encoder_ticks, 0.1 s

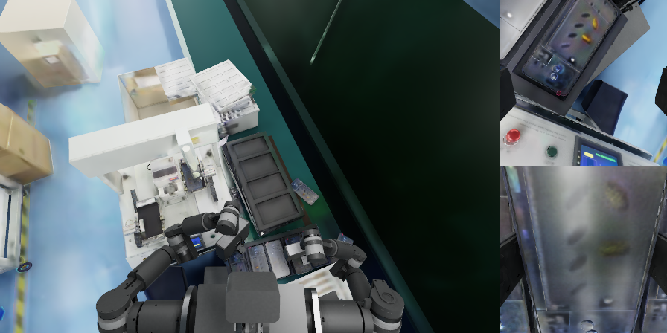R joints 138 -85 29 116 63 -127 77, 218 -226 94, -11 -3 -99, -27 96 0, 75. L joints -136 -112 155 -90 -67 122 26, 211 65 183, -38 0 -93, -74 60 30, 86. Camera 60 12 1284, 46 -1 -89, 0 -100 1
3614,1083,2383,3371,2766,606,2923,75,496,771,3809,1025,1291,3432,2341,86

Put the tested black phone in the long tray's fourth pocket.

3614,1084,2384,3371,2767,607,2923,34,496,771,3809,1025,1291,3432,2341,86
